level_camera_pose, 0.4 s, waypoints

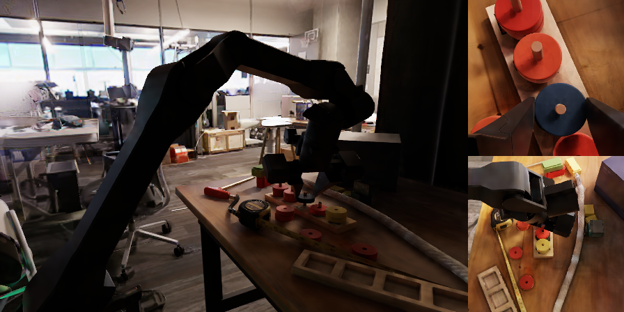R 142 208 587, -7 89 46, 99 1 13, 33. Camera 249, 0 21 98, 100 2 0
R536552397493589546599501513033

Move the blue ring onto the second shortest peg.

R538545394495589546600501509030
